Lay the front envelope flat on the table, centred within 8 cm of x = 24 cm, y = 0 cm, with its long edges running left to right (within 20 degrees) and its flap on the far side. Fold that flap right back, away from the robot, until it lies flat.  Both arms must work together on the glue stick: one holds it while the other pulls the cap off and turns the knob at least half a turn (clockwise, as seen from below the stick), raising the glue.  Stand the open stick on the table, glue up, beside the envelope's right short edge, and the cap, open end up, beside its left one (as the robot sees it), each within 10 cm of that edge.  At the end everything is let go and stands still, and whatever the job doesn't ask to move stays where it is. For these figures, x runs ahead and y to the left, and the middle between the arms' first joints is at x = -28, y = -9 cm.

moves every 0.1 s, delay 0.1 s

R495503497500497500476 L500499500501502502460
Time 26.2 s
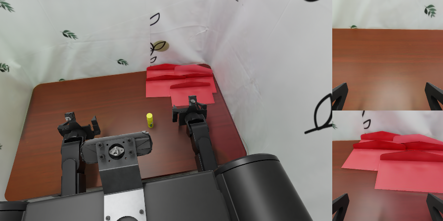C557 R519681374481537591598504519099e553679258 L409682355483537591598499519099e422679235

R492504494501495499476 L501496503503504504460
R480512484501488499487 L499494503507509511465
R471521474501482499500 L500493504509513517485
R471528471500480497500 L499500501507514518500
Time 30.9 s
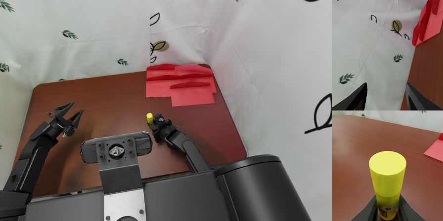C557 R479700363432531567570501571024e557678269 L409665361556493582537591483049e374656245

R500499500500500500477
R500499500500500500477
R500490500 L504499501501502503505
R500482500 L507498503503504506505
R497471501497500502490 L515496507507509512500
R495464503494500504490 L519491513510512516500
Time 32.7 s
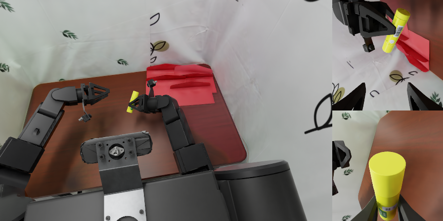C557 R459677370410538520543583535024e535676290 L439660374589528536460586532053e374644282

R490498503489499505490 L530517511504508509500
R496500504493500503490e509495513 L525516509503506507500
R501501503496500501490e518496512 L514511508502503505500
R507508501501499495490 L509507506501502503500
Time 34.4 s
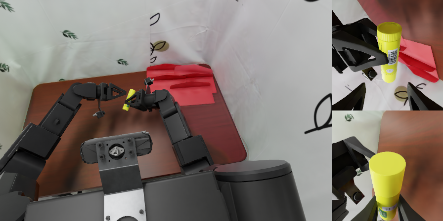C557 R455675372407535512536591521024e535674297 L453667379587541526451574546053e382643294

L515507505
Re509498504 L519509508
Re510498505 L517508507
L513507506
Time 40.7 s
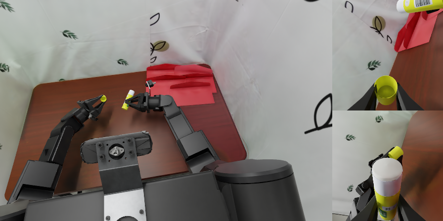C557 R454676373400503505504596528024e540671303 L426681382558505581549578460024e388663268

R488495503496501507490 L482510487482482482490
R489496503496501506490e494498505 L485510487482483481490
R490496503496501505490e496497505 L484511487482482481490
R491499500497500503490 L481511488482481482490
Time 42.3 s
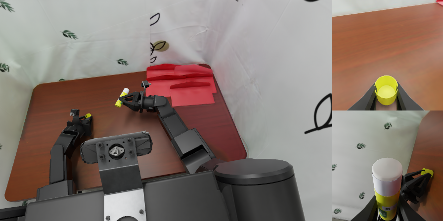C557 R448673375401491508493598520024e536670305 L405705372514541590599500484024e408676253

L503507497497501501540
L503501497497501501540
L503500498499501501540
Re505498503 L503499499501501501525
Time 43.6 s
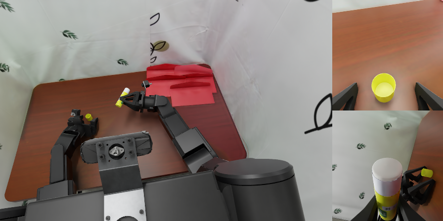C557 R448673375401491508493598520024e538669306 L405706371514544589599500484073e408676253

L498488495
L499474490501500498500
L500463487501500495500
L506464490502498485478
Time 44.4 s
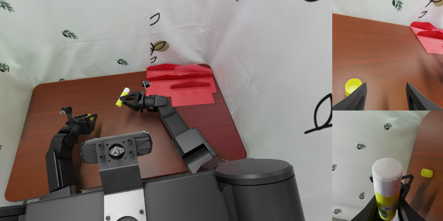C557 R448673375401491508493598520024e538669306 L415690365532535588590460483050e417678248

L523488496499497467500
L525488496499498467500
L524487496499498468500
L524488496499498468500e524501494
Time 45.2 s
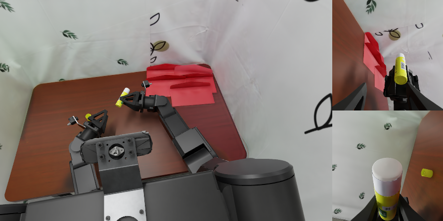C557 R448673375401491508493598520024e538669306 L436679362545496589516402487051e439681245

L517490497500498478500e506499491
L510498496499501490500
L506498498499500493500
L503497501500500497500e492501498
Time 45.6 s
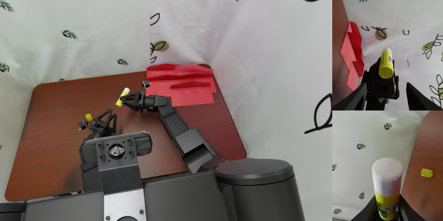C557 R448673375401491508493598520024e538669306 L442676361540484590488401488051e445680243

L503497501e491501498
L502502499
L496502499
L496502500
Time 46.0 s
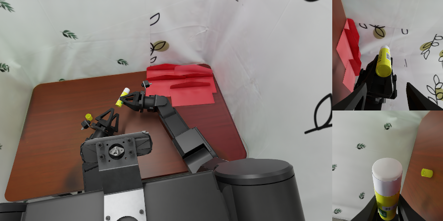C557 R448673375401491508493598520024e538669306 L444675361541483590485402488051e444680242

L496502500
L497501500
L498501500
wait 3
L500500504
L502500507
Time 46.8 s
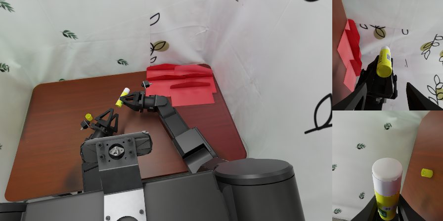C557 R448673375401491508493598520024e538669306 L444675361541483590486402488051e443680242

L504499512e481501507
L506500514e476501509
L511500513500504501500
L509499511
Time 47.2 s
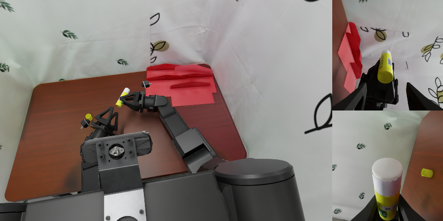C557 R448673375401491508493598520024e538669306 L443675363539484591486402488051e437681243

L509499510e486500509
L509499510e482499509
L509500510500503502500
L505500508
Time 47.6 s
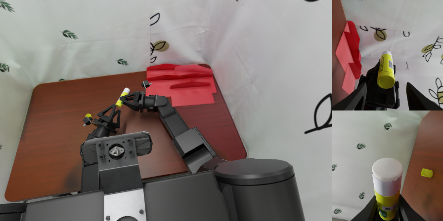C557 R448673375401491508493598520024e538669306 L445675366539484590486402489051e433681245

L506499507
L507500506e487499507
L506499506500501499485e487499506
L506500504500503501485
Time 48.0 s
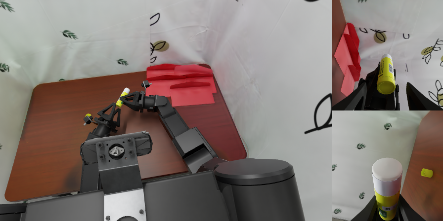C557 R448673375401491508493598520024e538669306 L446675368539483591485402488047e431680246

L503500504500501500492
L503500504
L503500504
L502500504
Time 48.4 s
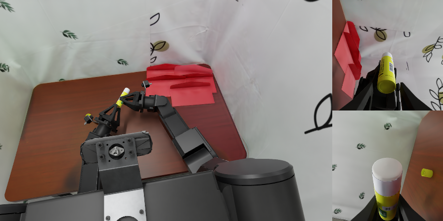C557 R448673375401491508493598520024e538669306 L446675368540484590486402489035e429680247

L502499503
L503500501
L503500501500500500481
L502500500500500500481
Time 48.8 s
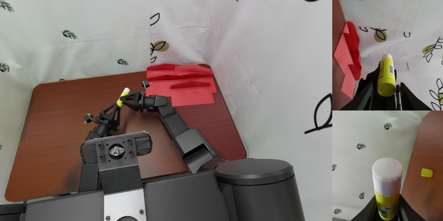C557 R448673375401491508493598520024e538669306 L446675368540484590486402488030e429680248

L501500500500500500490
L501500500500500500493
L501499500500500500493
L501500500500500500493
L500499500507497514490
L501500500513495528490
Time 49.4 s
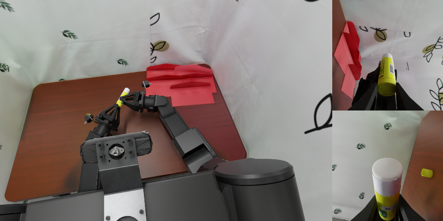C557 R448673375401491508493598520024e538669306 L446675368540484590486402489023e429680248

L501501500517494539490
L500500501520492547490
L500500501521492547490
L499501500521492547490
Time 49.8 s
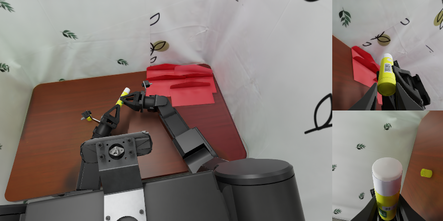C557 R449673375401492508493598520024e538669306 L446675369538483591552423464023e422679249

R498499499 L498501500521492547490
R498499499 L498499499521492548490
R499497499 L498496499521492548490
R499498499 L498496499521491548490
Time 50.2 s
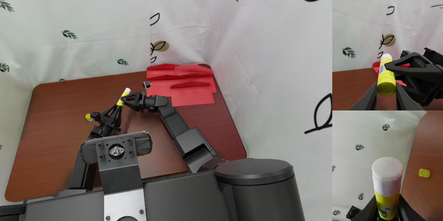C557 R449674376401492509494598520024e538669307 L447675369539483590591493459023e415678250

R499498499 L498496499522491548490
R499498499 L498497499522491548490
R499498499 L497497500521491547490
R499498500 L496497501521491547490
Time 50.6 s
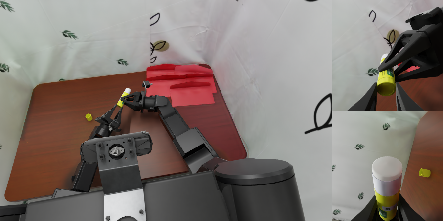C557 R449674375401492508494598520024e538669307 L447675368539483590571568482023e408676250

L496498501522491548490
L496499502521491548490
L496499502521491547490
L496498502522491547490e485493507
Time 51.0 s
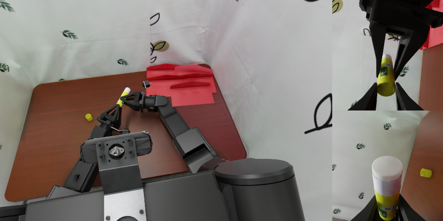C557 R449673375401492508494598521024e538669307 L448675368539483590504599516023e402673253

L495498502517493538490e489494505
L495498501512495527490
L496496501507497515490
L496496500502500503490
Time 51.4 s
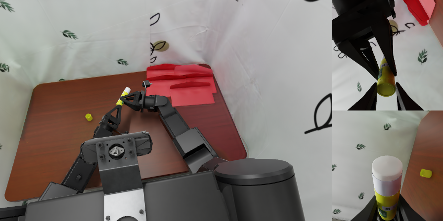C557 R449673375401492508494598521024e538669307 L447675368540483590454581535023e398671255

L496497500
L496497501
L496497501
L496496501
L496497500
L497498500
L498498500
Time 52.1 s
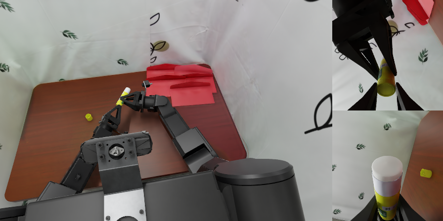C557 R449673375401492508494598521024e538669307 L447675368541484590453580536023e397671256

L498499500
L498499500
L499499501500499500522
L499499501500499499522
L500498500501500499516
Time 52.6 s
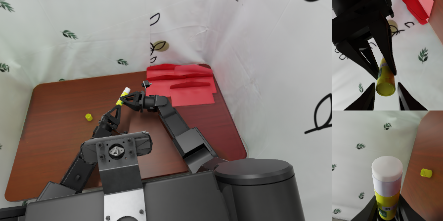C557 R448673375401492508493598521024e538669306 L447675369540484590452580536035e397671255

hold
hold
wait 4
L499502494
L496503488
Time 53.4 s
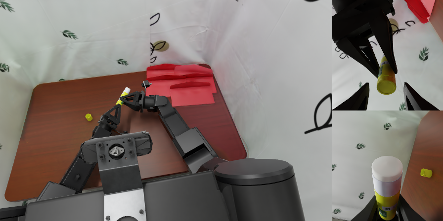C557 R448673375401492508493598521024e538669306 L446675368540482590453580537044e397671255

R504502502503502497490 L489506482496498495460
R507504503505504494490 L484509476493496490460
R514507505511508487490 L486510480490494484470
R525511507517513481490 L489507489488493479491
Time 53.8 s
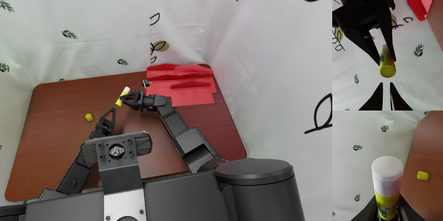C557 R448674377401497512501597526024e539669306 L441676364534484593461587529004e397671249

R531513505518513479490 L490502494489492478500
R529511504517513480490 L495500495489492477500
R524506505518512481490 L495502493489492477500
R523506504518512480490 L493502493489492477500
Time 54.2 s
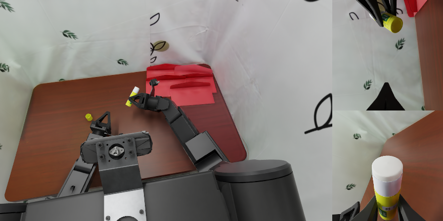C557 R458680381409521535536582544024e548671302 L435679362518494598489599509000e402674243

R525508504518512480490 L492501494489492476500
R525509503517512481490 L491500494489492477500
R525511503516512480490 L491500494489491477500
R523510503517512480490 L491500494490491477500
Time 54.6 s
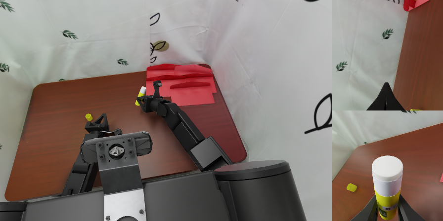C557 R468685385427534559567553551024e553671298 L430681361506508599523597491000e408676239

R523510503517512480490 L491501494490492477500
R523512502516512480490 L490502494489492478500e515504496
R521515502514511483490 L489502495489491478500
R518518501511509485490 L490501495489491478500
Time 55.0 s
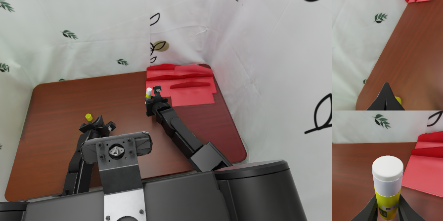C557 R477688389452533581587518545024e554672295 L426684360499525597555581479000e414678237

R513526500506506489490 L489500497489491477500
R507535498502504493490 L488499498490491478500
R504535497500502496490 L486496500491490479500
R498531495 L488497500490490478500
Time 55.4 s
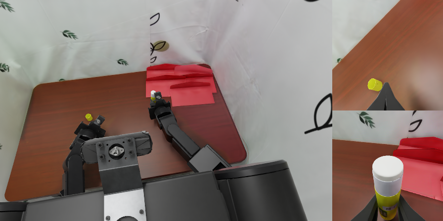C557 R483695391463529589592501538024e554673294 L421687357499544590581553475000e421679238

R497521495 L488499499490491478500
R497516495 L487501500490491478500e508501515
R497510496 L487504500488490478500e504500515
R497508496 L487510499487491478500
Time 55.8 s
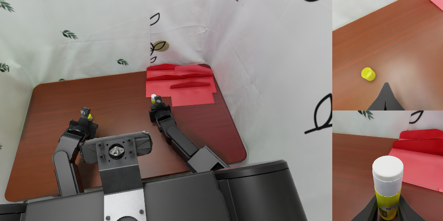C557 R483700391464529589593500538024e553673294 L417686356505558582596519481000e427680244

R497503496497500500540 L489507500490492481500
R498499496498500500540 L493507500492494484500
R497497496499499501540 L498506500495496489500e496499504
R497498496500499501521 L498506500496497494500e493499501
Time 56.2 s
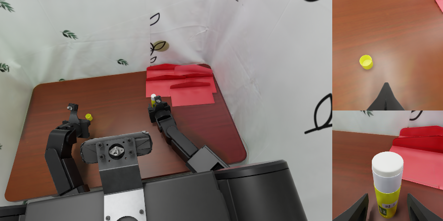C557 R483700390464531588593500538056e553673294 L412688356513566574599492490000e428680249

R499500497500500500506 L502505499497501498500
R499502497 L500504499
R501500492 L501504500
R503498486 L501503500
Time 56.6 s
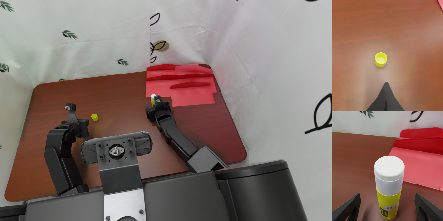C557 R482700390464531588593500538069e553673293 L412688356514567573599488492000e427680249

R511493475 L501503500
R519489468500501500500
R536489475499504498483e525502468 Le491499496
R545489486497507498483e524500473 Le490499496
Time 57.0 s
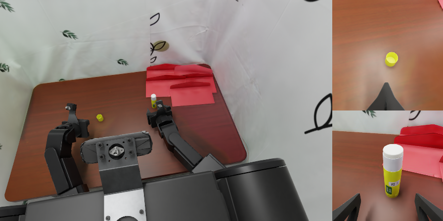C557 R484698382464532588593502537069e556675287 L412689356514567573599488492000e427680249

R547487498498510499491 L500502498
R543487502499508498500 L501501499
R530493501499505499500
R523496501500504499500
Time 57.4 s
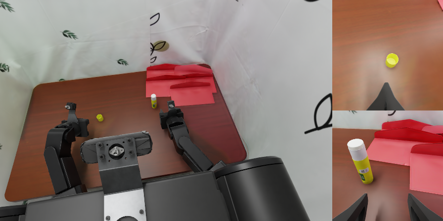C557 R499695378473537589596502528051e563675279 L412688356514567573599489491000e424680249

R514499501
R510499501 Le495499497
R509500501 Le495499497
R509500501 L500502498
